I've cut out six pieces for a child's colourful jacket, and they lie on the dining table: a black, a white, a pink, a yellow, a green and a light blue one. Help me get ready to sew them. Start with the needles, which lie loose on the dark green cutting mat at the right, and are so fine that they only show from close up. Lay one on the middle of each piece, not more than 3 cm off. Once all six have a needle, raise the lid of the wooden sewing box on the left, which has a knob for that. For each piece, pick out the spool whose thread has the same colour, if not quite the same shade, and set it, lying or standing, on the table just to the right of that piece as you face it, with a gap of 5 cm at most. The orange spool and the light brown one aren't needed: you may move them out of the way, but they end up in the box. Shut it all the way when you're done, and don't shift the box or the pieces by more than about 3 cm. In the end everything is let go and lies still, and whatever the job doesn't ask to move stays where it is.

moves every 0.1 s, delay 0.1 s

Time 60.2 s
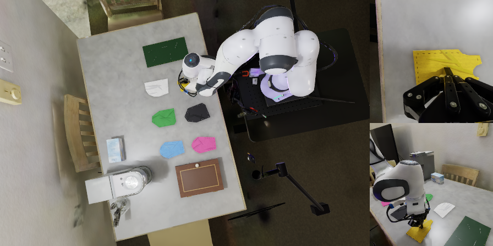C584 R506854349500600499406500467001e574697341

R501497502
R502498502
R502498502
R503499501
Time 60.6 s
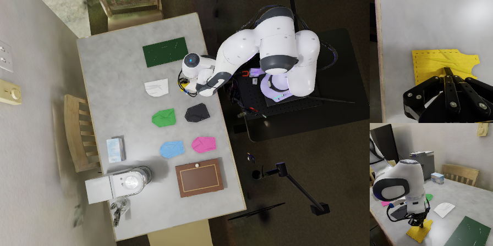C584 R505853349499600500406499466001e574697340

R503500501
R504500500
R503500499
R502500499
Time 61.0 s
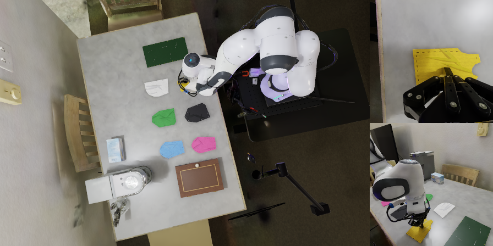C584 R505853349499600500406499466001e574697340

hold
hold
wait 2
R500500500500500499521
R500500500500500499521
